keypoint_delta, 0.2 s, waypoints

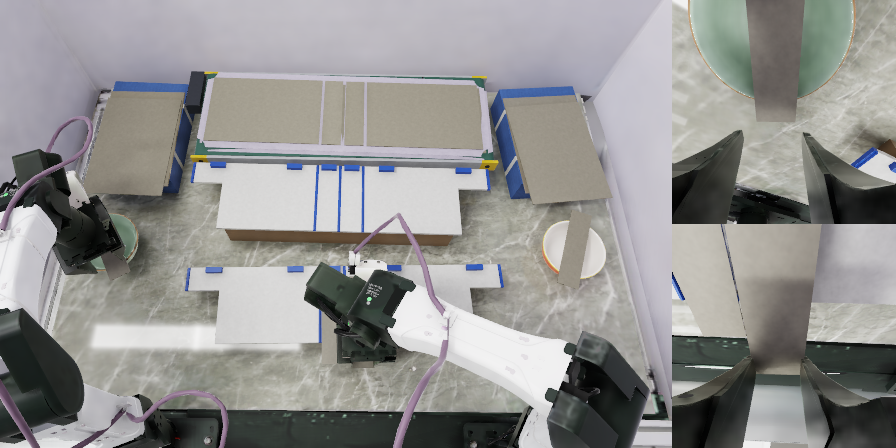R 43 814 128, -3 100 7, 100 2 3, 38. L -408 803 292, -12 98 19, 87 1 50, 49. Camera 914, 0 91 41, 100 0 0

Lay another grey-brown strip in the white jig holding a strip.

R495515500514501509500498507 L500500500497500499505500504
